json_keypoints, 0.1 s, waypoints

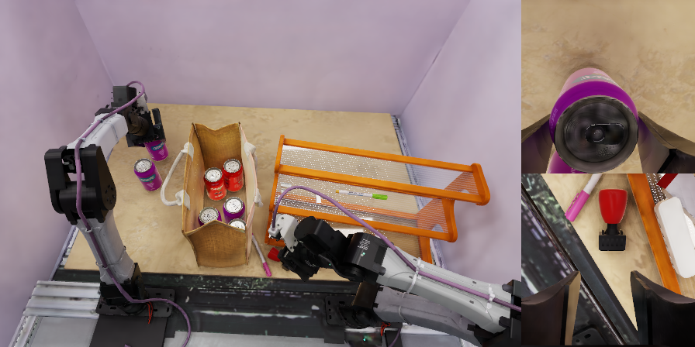R 104 -116 113, 29 49 -82, 87 -49 2, 45. L 492 359 105, 58 3 -82, 24 -96 14, 69. Camera -127 -15 860, 55 0 -83, 4 -100 2
{"right": {"points": [69.0, -174.4, 211.2, 76.2, -100.0, 112.0, 132.5, -131.6, 113.4]}, "left": {"points": [423.0, 356.1, 203.0, 502.7, 316.4, 111.0, 481.7, 402.2, 98.9]}}

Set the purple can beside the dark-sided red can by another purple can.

{"right": {"points": [68.3, -174.6, 210.8, 76.2, -99.7, 112.0, 132.6, -131.7, 113.5]}, "left": {"points": [421.1, 359.8, 198.2, 496.8, 327.8, 104.1, 483.1, 395.7, 95.7]}}
